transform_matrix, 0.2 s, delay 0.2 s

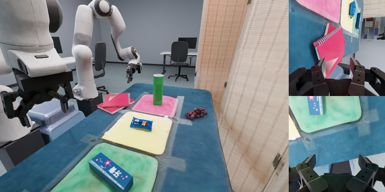R 409 -299 224, -20 5 -98, -24 -97 0, 85. L 268 422 127, 18 -88 -44, 9 -43 90, 49. Camera 786 -492 425, -35 85 -40, 93 38 0
right matrix: 0.949 -0.242 -0.201 0.409 -0.237 -0.970 0.050 -0.299 -0.208 0.000 -0.978 0.224; gripper: 0.085
left matrix: 0.979 0.089 0.185 0.268 0.205 -0.429 -0.880 0.422 0.001 0.899 -0.438 0.127; gripper: 0.049

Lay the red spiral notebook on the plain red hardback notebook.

done
